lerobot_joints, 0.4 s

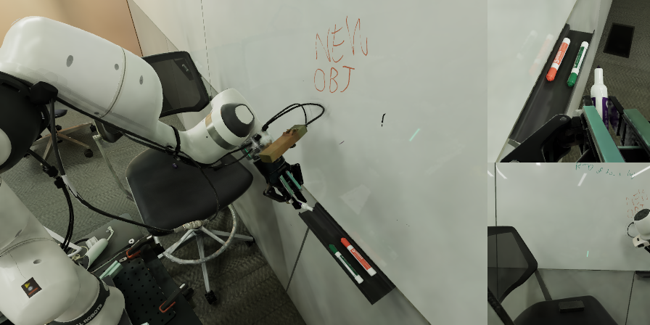R joints 12 4 -17 -126 -64 125 -58, 559 -204 260, 13 -76 -64, -99 -12 -7, 18. Camera 191 -412 812, 45 54 -71, 77 -64 0
{"j1.pos": 12.0, "j2.pos": 4.3, "j3.pos": -16.9, "j4.pos": -126.4, "j5.pos": -64.3, "j6.pos": 124.6, "j7.pos": -57.6, "grip.pos": 21}

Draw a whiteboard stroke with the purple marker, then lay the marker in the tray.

{"j1.pos": 8.4, "j2.pos": 9.4, "j3.pos": -19.3, "j4.pos": -124.0, "j5.pos": -61.3, "j6.pos": 135.3, "j7.pos": -49.3, "grip.pos": 0}
